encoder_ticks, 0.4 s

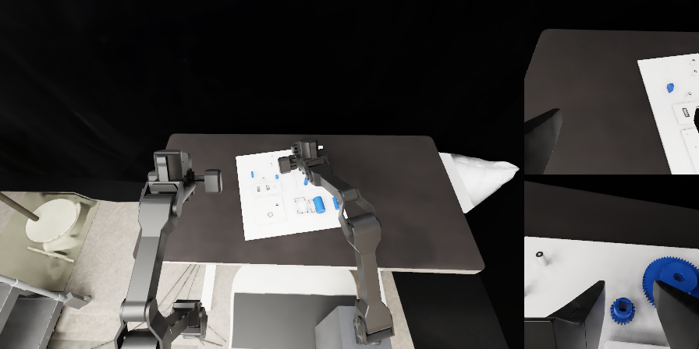R joints 17 134 97 0 1 1, 601 -73 71, 77 21 -60, 26 -96 0, 31. L joints 1 69 74 -43 0 -1, 353 252 299, 78 0 -62, 2 -100 1, 86. Camera -95 24 945, 57 4 -82, 3 -100 -3
2240,3568,3150,2048,2061,2059,31,2055,2837,2892,1554,2049,2039,86

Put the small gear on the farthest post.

2236,3584,3139,2076,2047,2054,31,2055,2837,2892,1554,2049,2039,86
